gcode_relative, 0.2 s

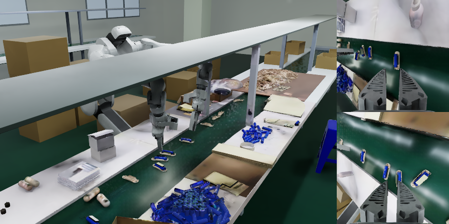R 492 -249 86, -18 34 -92, 41 -83 -38, 33. L 512 53 88, 4 -45 -89, -17 88 -45, 48. Camera 1361 -1474 828, -52 78 -34, 83 56 0

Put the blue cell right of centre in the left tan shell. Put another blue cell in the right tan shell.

T1 G91 G1 X-0.9 Y0.9 Z0.1 A0.1 B0.2 C0.0 S35.0
T2 G91 G1 X0.2 Y0.2 Z0.3 A-0.1 B0.0 C-0.1 S49.9
